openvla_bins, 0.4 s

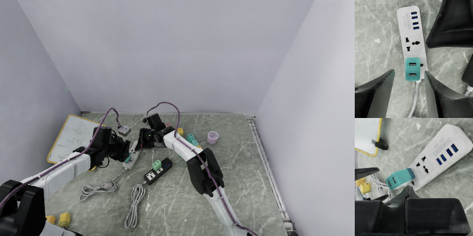R -209 156 900, -79 27 55, 61 19 77, 0. L -263 168 861, 30 1 96, 90 35 -28, 48. Camera 864, 1 -67 -74

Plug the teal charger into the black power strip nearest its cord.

128 128 128 128 129 128 0 128 128 128 128 128 128 134
